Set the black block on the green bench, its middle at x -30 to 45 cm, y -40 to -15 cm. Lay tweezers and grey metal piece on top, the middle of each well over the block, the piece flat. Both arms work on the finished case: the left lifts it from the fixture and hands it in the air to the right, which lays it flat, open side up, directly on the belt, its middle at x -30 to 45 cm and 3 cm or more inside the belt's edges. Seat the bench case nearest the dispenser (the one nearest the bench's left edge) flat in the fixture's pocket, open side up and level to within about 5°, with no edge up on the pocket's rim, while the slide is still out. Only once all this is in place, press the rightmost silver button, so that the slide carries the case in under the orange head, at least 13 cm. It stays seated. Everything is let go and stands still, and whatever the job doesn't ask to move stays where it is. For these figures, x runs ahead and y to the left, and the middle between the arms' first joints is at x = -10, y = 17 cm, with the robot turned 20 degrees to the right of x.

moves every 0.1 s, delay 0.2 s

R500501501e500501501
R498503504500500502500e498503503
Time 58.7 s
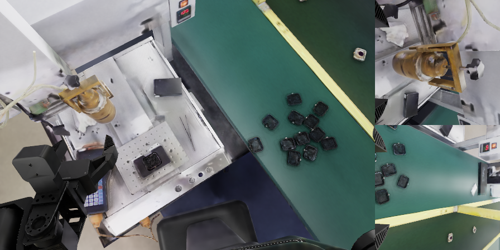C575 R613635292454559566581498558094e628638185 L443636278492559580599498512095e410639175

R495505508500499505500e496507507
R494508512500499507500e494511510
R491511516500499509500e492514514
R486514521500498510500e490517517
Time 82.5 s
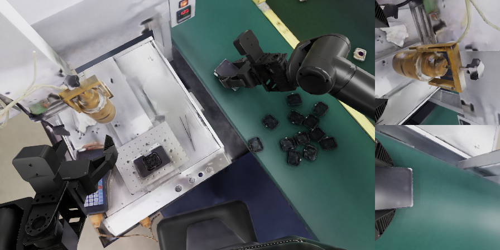C575 R533684342456581539566500575060e621617269 L443636278492559580599498512095e410639175

R500505500
R500505500
R501504500
R500504500
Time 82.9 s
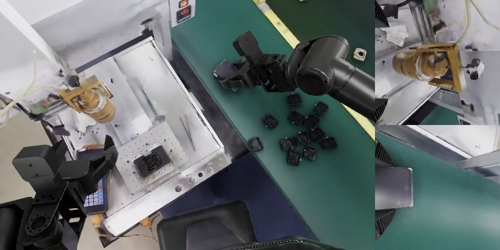C575 R533685342456581539566500575060e621617269 L443636278492559580599498512095e410639175

R500504501
R500504500
R501504500
R501505500
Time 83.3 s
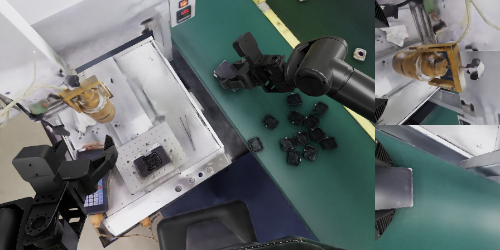C575 R533686342456581539566500575060e620617269 L443636278492559580599498512095e410639175

R501506500
R500500500
hold
hold
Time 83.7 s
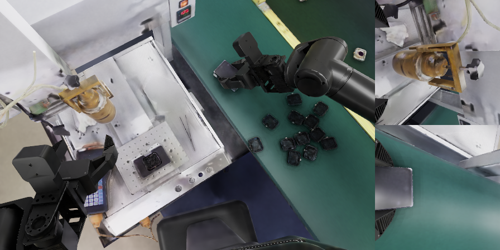C575 R533686342455581539566500575060e620618269 L443636278492559580599498512095e410639175

hold
hold
R500501501500500501520
R500501501500500501520
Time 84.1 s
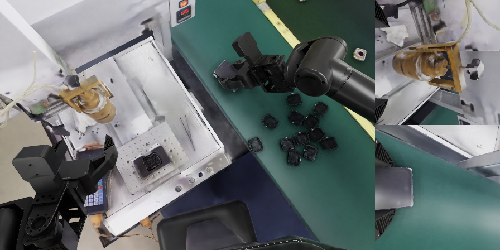C575 R533686342456581539566500575060e620618269 L443636278492559580599498512095e410639175

R501502500500500500517
R502502499500500500507
R501501499
hold
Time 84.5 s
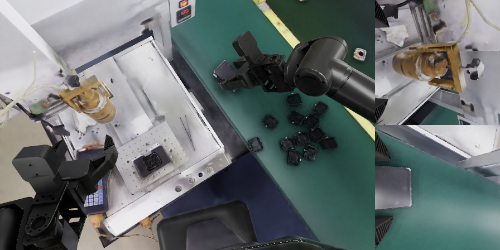C575 R532686342455580539566500575078e620618269 L443636278492559580599498512095e410639175

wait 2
R499488500
R500475500
R491467497
R482469491
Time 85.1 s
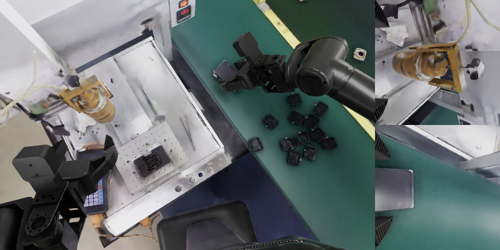C575 R532684341455581538566501575079e620617269 L443636278492559580599498512095e410639175

R476471485
R477470486
R486481493
R495492499
